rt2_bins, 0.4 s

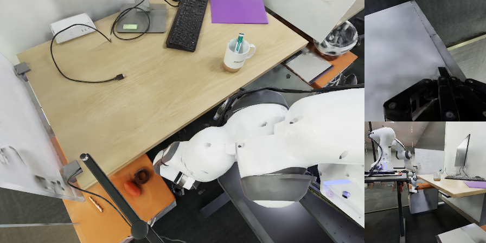R 286 399 -322, -12 46 -88, -95 20 24, 0. Camera 163 445 676, 37 -26 -89, -56 -83 1

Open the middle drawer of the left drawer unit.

0 103 126 128 128 128 128 255
